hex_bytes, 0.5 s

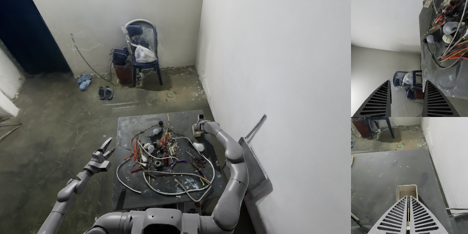R 201 1198 855, -2 82 58, 100 0 4, 3. L -427 1060 608, 31 22 93, 5 97 -25, 79. Camera 1281, 1 78 63, 100 -1 0

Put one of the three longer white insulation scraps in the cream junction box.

7857EB969846807781FFF80080080080080080054D
